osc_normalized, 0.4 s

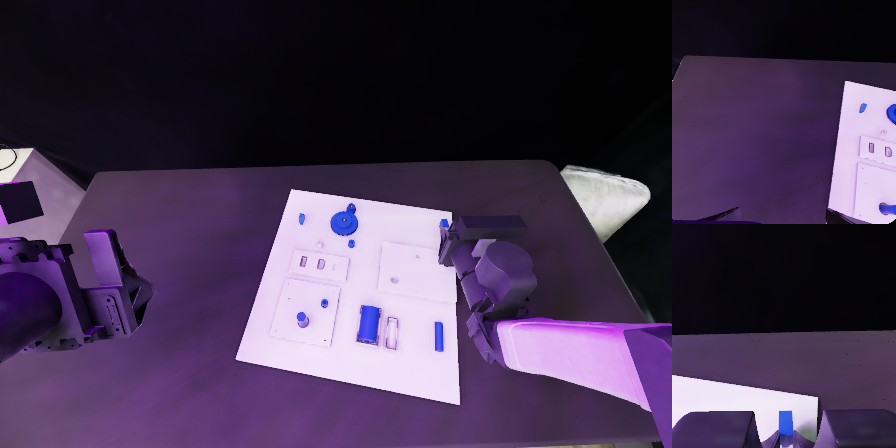R 485 -257 37, 97 -7 -22, -7 -100 -1, 10. L 333 243 231, 73 -1 -68, -1 -100 0, 74. Camera 210 -1 554, 52 -5 -85, -9 -100 0

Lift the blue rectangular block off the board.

[-0.028, 0.070, 0.250, -0.009, -0.038, -0.003, 1.00, 0.029, -0.045, -0.017, 0.002, 0.021, -0.007, 0.09]
